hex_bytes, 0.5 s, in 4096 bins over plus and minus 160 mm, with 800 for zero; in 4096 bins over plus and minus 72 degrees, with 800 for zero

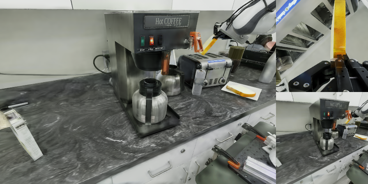R 462 111 858, -15 61 78, -84 -49 22, 5. Camera 424, -1 48 88, 100 2 0

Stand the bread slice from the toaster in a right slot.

6586E28D77C48194E3FFF
